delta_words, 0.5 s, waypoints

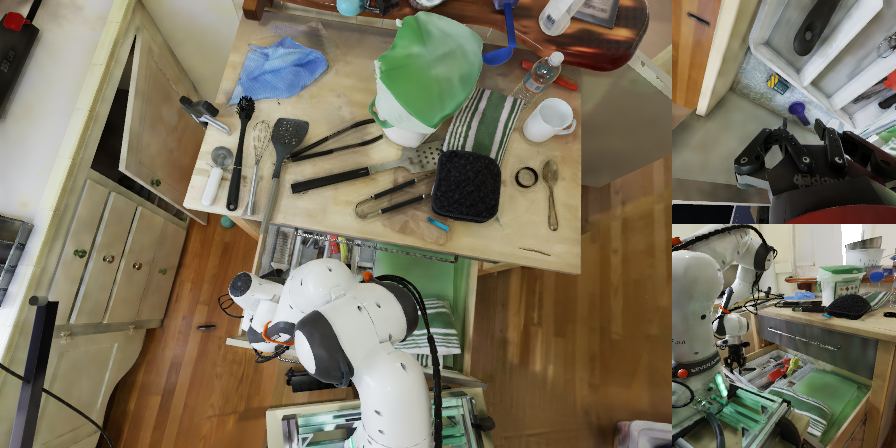R -175 1233 -34, 21 94 -28, 89 -6 45, 53. Camera 914, 0 97 24, 100 0 0

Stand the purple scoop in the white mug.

R right 19 down 80 near 25 tipaway 0 open 1
